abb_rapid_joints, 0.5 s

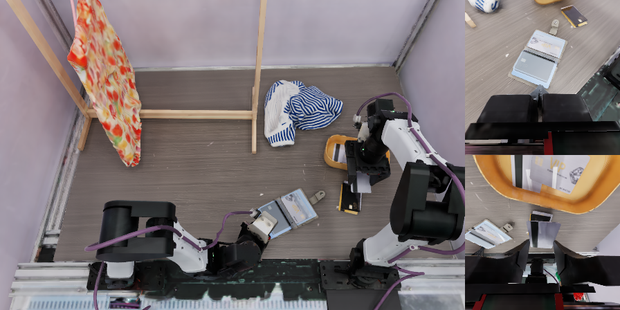R joints -7 90 61 -57 0 -5, 246 -336 81, 7 0 -100, -4 -100 0, 54. L joints -88 106 30 44 -40 -24, 111 -67 19, 66 -62 -42, -67 -74 5, 0. Camera -172 0 960, 50 2 -87, 0 -100 -3
T_ROB_R: MoveAbsJ [-7.2,90.2,61.1,-56.5,0.0,-4.9], vmax, fine, tool0;
T_ROB_R: g_MoveTo 54.0;
T_ROB_L: MoveAbsJ [-87.7,106.2,30.4,43.5,-39.8,-24.4], vmax, fine, tool0;
T_ROB_L: g_MoveTo 0.0;

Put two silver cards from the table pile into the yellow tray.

T_ROB_R: MoveAbsJ [-5.3,108.4,82.7,-64.3,-0.6,-63.2], vmax, fine, tool0;
T_ROB_R: g_MoveTo 50.2;
T_ROB_L: MoveAbsJ [-87.8,106.6,30.2,40.5,-38.6,-24.5], vmax, fine, tool0;
